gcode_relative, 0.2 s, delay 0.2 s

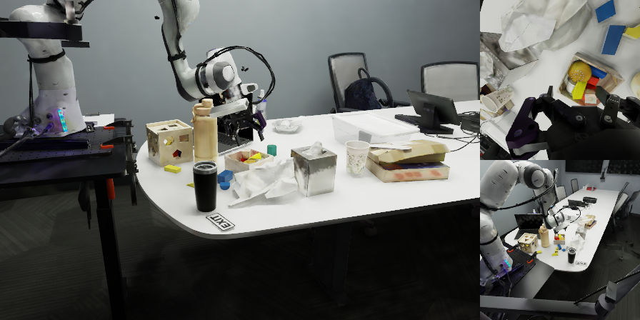R 625 -108 123, 33 -10 -94, -74 59 -33, 88. Camera 231 -1378 559, 25 90 -35, 96 -27 0

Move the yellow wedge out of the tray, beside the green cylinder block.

G91 G1 X0.4 Y0.0 Z0.0
